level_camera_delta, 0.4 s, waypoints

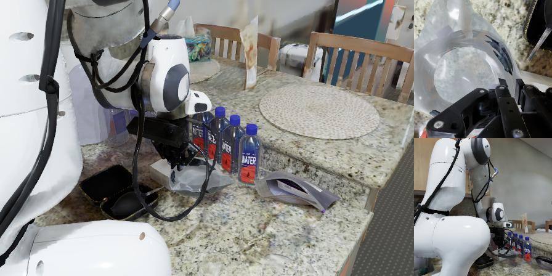R -75 553 748, 2 100 0, -88 2 47, 14. Camera 659, 0 52 85, 100 0 0

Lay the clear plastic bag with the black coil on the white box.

R462502559499478503486
